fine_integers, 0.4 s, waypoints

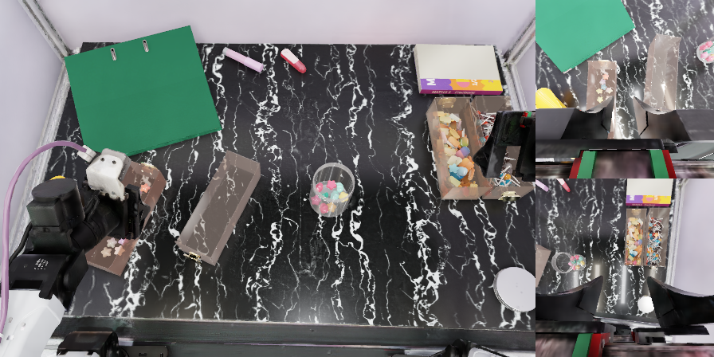R 334 -366 245, 71 9 -70, 6 -100 -7, 87. L 275 273 137, 77 -25 -59, -28 -96 3, 41. Camera 7 1 850, 41 3 -91, 3 -100 -2
33422,-36561,24507,-28170,-468,-11747,8680,27462,27297,13736,26432,-3579,13347,4109

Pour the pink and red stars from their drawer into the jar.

33436,-36533,24533,-28148,-482,-11763,8680,26976,29741,10811,26562,-3935,13487,4188
